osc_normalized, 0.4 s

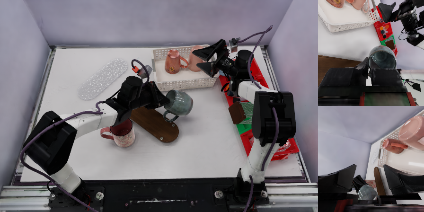R 499 -169 205, 72 69 -9, 17 -30 -94, 91. L 337 -31 148, 56 -72 -41, -31 -64 70, 7. Camera -173 2 946, 52 -1 -86, -1 -100 0

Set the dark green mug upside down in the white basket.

[-0.224, -0.059, 0.031, 0.241, 0.139, 0.073, -1.00, 0.274, 0.012, 0.011, -0.299, 0.167, 0.057, 1.00]
